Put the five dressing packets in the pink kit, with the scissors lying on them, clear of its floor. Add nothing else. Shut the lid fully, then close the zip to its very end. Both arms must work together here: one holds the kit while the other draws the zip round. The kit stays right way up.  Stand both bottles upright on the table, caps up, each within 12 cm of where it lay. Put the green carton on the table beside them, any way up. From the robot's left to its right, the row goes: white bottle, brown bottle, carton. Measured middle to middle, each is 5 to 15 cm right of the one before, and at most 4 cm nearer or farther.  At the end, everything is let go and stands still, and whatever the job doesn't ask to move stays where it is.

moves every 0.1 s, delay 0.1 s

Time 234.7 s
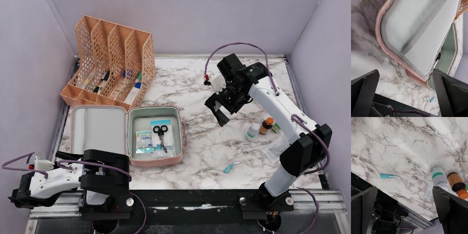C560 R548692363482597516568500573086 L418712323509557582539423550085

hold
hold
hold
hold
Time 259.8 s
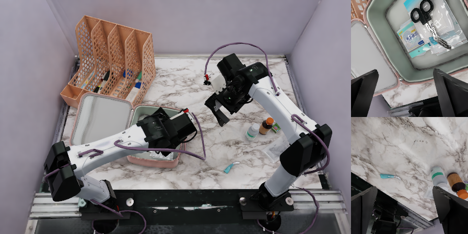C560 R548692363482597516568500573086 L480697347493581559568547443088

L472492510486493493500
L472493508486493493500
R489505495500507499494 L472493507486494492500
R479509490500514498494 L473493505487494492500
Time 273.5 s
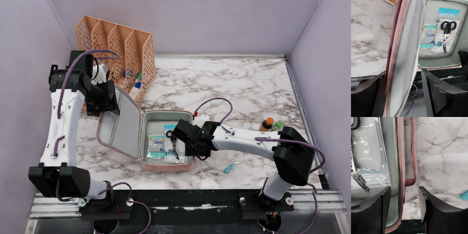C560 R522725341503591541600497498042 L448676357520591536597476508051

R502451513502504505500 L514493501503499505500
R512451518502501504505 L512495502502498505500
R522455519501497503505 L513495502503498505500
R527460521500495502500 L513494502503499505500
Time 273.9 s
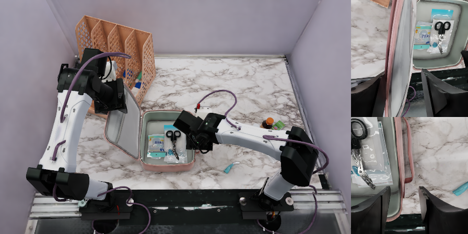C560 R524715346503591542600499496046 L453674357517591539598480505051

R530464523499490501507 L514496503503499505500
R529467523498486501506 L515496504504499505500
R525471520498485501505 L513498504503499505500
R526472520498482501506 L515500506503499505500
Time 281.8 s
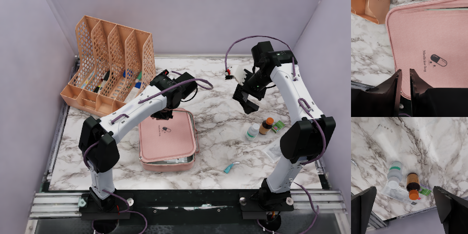C560 R568692376474595515538496592088 L478698364472588539595530499008

R457513488505492512500 L479521497488501483500
R456516488504492512500 L478523498488501482500
R456515487504492512500 L477527498487502481500
R454513485504492513500 L481530500488502482493
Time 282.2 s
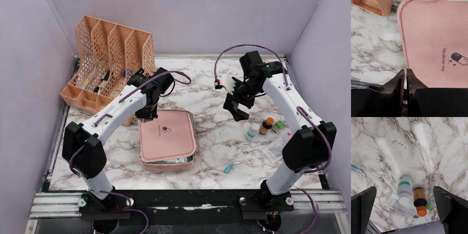C560 R557699371467594512529498596088 L466702363481594529598519501007

R453511485505492514500 L487533501489503482493
R454511485504492514500 L493535502490504483500
R454512484503491513500 L498539502492504485500
R454512484503491513500 L502541503494504487500
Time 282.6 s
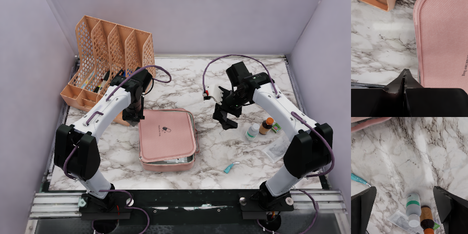C560 R545705365460591509519499598088 L458710362490598519600510502000

R456512483502492513500 L506542503496504489500
R456514482502492514500 L509542504498503490500
R456513482502492514500 L510543506499502491500
R462510486502493513500 L510539506499502492500
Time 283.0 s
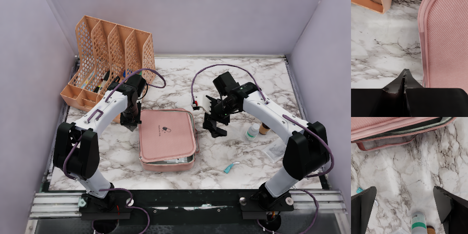C560 R536711360455589504511501599088 L457718361494598517600506499000

R468512489502495512500 L510529507499501493500
R474513493502496511500 L509521506498501494500
R479517493502497510500 L509516504498501494500
R483511495501498508500 L508516501497501494500
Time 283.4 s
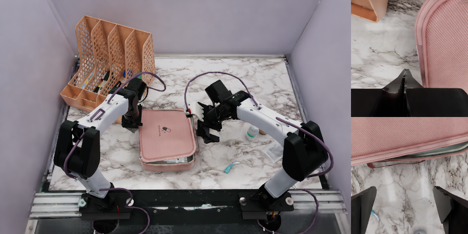C560 R528717357449586502505500600088 L457723363496598519600504499000

R486510497501499507500 L507516500496501495500
R489509499501499507500 L507516499496501495500
R491513497500499506500 L506514498496500495500
R493515495499499505500 L504509498497500496500
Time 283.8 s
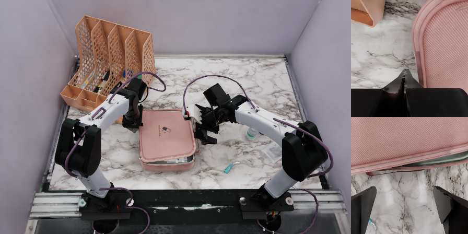C560 R527719357447585504504498600088 L458726363498598517600502498000

R493513496499499505500 L503503500
R492513496499499505500 L502500501
R493513496498499504500
R493512496498499504500
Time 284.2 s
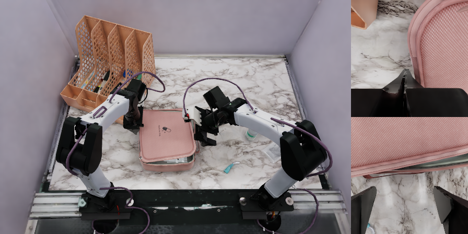C560 R526722357447585504504498600088 L459727363501599516600499498000

R493509495498499504500
R494506495499499504500
R494504494499499505500
R494503494499499504500
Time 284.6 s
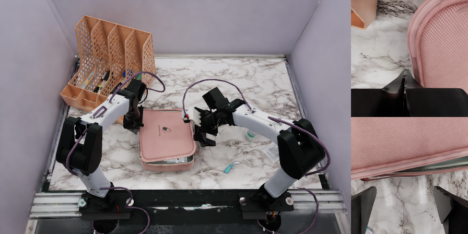C560 R526724357447585504504498600088 L459727363501599516600499498000

R495503494498499504500
R495501495499499504500
R496499498499500503500
R497499499
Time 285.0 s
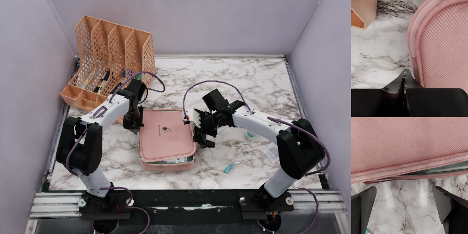C560 R525725356444583502503500600088 L459727363501599516600499498000

R498498500
R499498500
hold
hold
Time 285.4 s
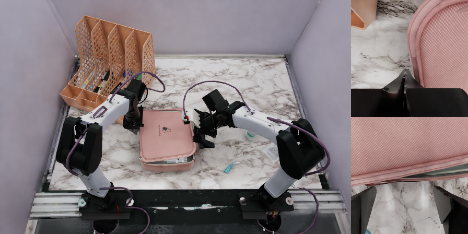C560 R524725355444583502504500600088 L459727362501599516600499498000

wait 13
R494503503500497499500 L504499498500497500500
R487507505498494498500 L508500494500494500500
R482502506500494499500 L513501495499494501500
R479499505501495500500 L516502497499495501500
R489496499502499501500 L514503500500499501500
R496493497502504502500 L511502506501502501500
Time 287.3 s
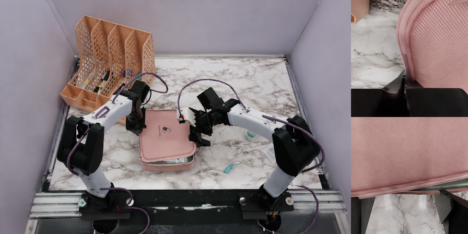C560 R520724356444583500500500600088 L461727361498599514600502501000

R499492491503510503500 L518502512502509498500
R503491486503516504500 L525502518503515497500
R505494484502521504500 L530501522505520496500
R504497486502524504500 L533500524506523495500
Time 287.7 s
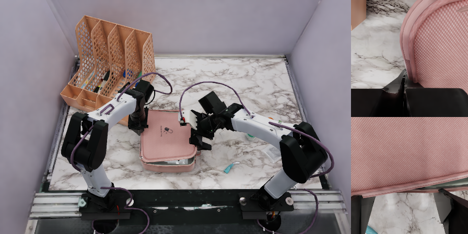C560 R522722350444582507510499600088 L464729363497599513600504492000

R503501489501526504500 L535498525507525494500
R502503490501527503500 L537498526507525493500
R501503492501528503500 L540498525507526493500
R500503493502529503500 L541498524507526492500
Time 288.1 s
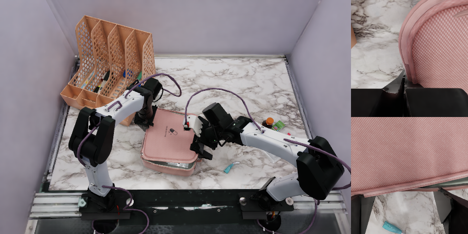C560 R525722343446582517530500595088 L470729369501599517595504470000

R500504494502529503500 L543498522506526492500
R499504495502530503500 L544498520505526491500
R499504496502530502500 L546498518505527491500
R499505497502531501500 L547499516505527490500
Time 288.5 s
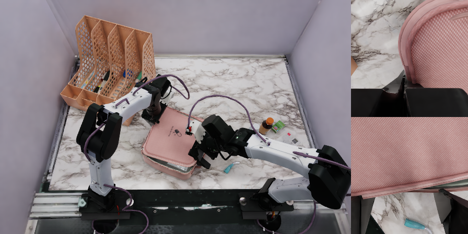C560 R526723336451583527550501587088 L479729374507598519586504449000

R499505498502531501500 L548499514504527490500
R500506499502532500500 L549499512503527490500
R501508500503533499500 L551499509502527490500
R503510500503533498500 L552499506502528489500
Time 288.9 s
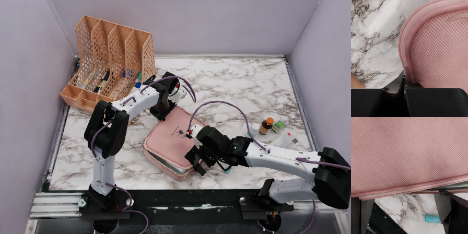C560 R524724330459584535567502574088 L488729379514597520572504431000

R501511501504534497500 L550498503501528489500
R499512502504534496500 L548497502501528489500
R495510505504534496500 L545497500501527489500
R489503508506534498500 L541498499500527489500
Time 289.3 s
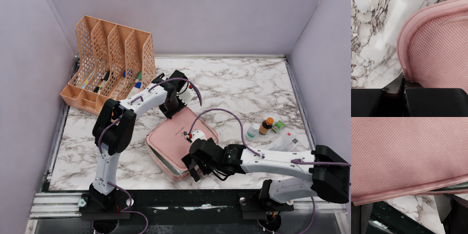C560 R523727325471586541582500557088 L498729382524596518554502416000

R486498511507533499500 L538498497500527490500
R487496513508531500500 L536498495499525490500
R491497515508527500500 L532498493498522492500
R495497515509523500500 L528497490498519492500
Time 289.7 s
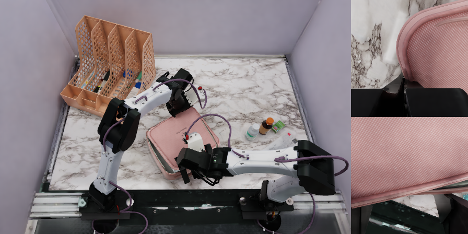C560 R518727323481587546593500537088 L505729384532594514536502407000

R496497516509520499500 L524496489497516493500
R496497516509518499500 L522496488497515494500
R495495517509517499500 L521494489497513494500
R496494517509515500500 L521493489497513494500
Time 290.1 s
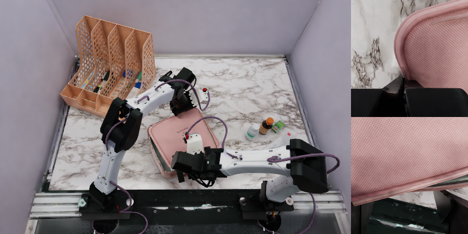C560 R516726322486586548597501525088 L509728384536593512524503403000

R498495517509512499500 L517494488497510494500
R500497517509509499500 L514496488496507495500
R502499517508507497500 L512497489496505495500
R502500517509506497500 L512497489496504496500
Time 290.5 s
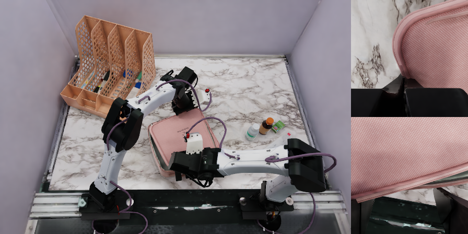C560 R515725322488586549598503519088 L510727384537592510519503402000

R502500517509506497500 L511497489496504496500
R502500517509505497500 L511497489496504496500
R502500516508505497500 L510498489496503496500
R504499515508504497500 L508500489496502497500
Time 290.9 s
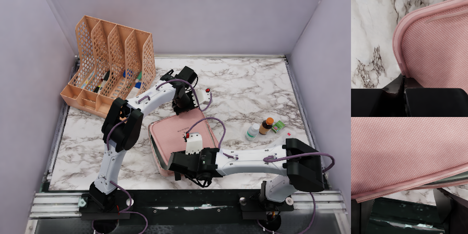C560 R514725323489586550598502518088 L511726384539591509517503402000

R504498514507504498500 L506501489496501498500
R505498513507503498500 L504502490496501499500
R505498512506503498500 L502502490496501500500
R505498511506503498500 L501502490496500500500
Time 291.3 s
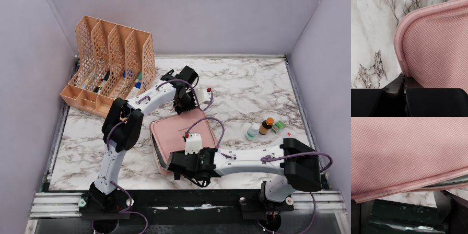C560 R514725323490585551599501517089 L513726384542590510516503401000

R505498511506503499500 L501502490496500500500
R505498511506503499500 L500503490496500500500
R505498511506503499500 L500503490496500501500
R505497504506503499500 L499503496496500501500
R506496496506503499500 L498503502496500501500
R507494490505502500500 L497502508496500501500
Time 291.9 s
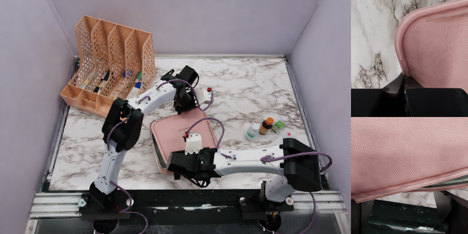C560 R514725324491584554599501516089 L514726384542590508516501401000

R508493484503501500500 L493501514
R508483485 L491490516
R507473485 L489478517
R506461488 L489460516504498501500
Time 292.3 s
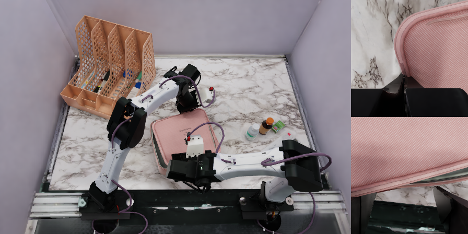C560 R515723322494581558599499512089 L516725383542591501514494401000

R504453490497498500500 L488448516506498501500
R507466490497497498500 L474457511506504501514
R510482489496497496500 L460470506505510502508
R513496488496496495500 L447488500502516504509
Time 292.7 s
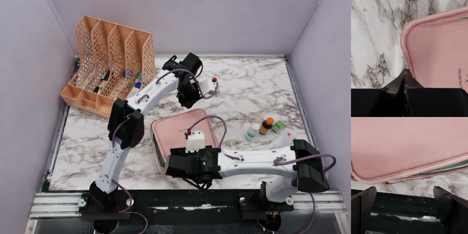C560 R513711322491580560599503511089 L515713384545590500509495401010

R512500488496496496500 L441489499503518503500
R508499489496496498500 L442487498504521500508
R506499489496496499500 L445486495505522498507
R507497504491501498500 L448487495505523496510
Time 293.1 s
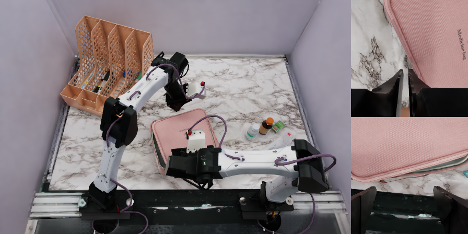C560 R515711322493580559599500511089 L501712381543589488491491401015

R508497520486506497500 L450490495505522495506
R507499524486507497500 L459491497505518496500
R505500531484509497500 L460493496504517495500
R504505529481508496500 L459493494504517494500
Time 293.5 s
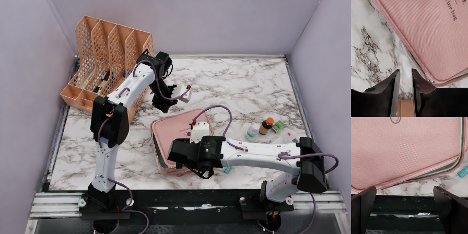C560 R518708330499585553600501501089 L491711379546587480473492404020

R502506522482506497500 L462493494504514495500
R504505527481507499500 L456494493504515493500
R504504527480507500500 L454494492504516490500
R501503523482505501500 L458495491504515491500
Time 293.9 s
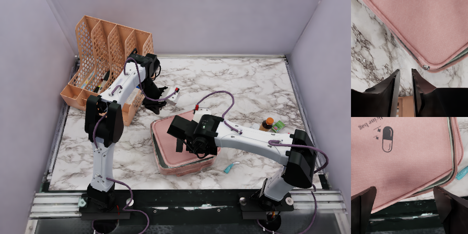C560 R520708340506591541599498490089 L482712377549583472460493409020

R502503529481508502500 L463501492503512493500
R503504527480507503500 L470505492504511494500
R501503523481506504500 L477506493504509496500
R503509524482507505500 L482502495504506498500
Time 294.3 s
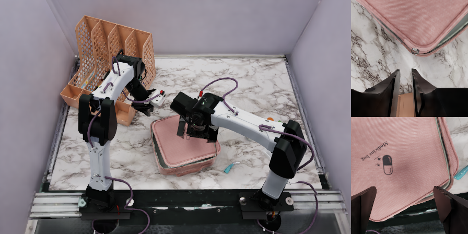C560 R521707353507596528597500477089 L475714375553578466450496413020

R502516519483506505500 L484497498504503500500
R499519510486503504500 L485496499504501501500
R497521504489500504500 L485496498503500502500
R495518498492498503500 L485496498502500502500
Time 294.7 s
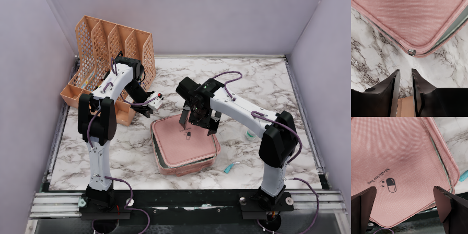C560 R523710358507598518595498469089 L475715375553577466448498415020

R494516496494497504500 L485495499502499502500
R496518496495498502500 L486495499502499502500
R497520497495498502500 L489497499
R498522497495498501500 L493500498
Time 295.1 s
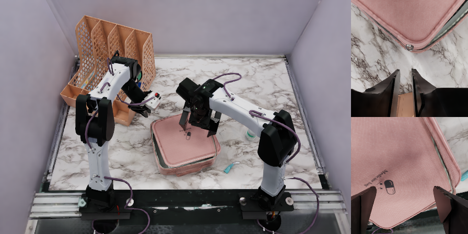C560 R523712357507598516595498470089 L472713375554578468449500414020

R499526497494498500500 L496503499
R502531494492498498500 L497504500
R505534493491498496500 L498503500
R507535491490498495500 L500503500
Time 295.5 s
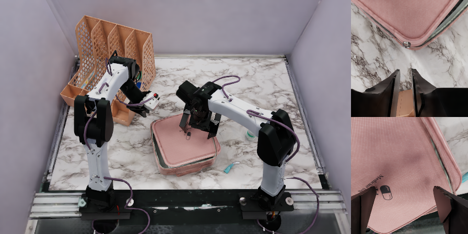C560 R523716357509599514595496470089 L471713374553579468448500414020

R509537489489499494500 L500502500
R511541488488499493500 L501502501
R511540488488499493500 L501502500
R513543486488498491500 L501502501
